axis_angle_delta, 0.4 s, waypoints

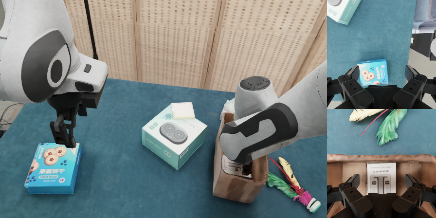R 457 -208 72, -1 -18 -98, -99 10 -1, 85. L 334 254 316, 3 1 -100, -100 -1 -3, 85. Camera -39 31 803, 69 5 -73, 10 -99 3

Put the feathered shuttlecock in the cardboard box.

right position: -0.2 -1.2 14.7; rotation: -0.57 0.46 -0.68 2.2; gripper: 8.5
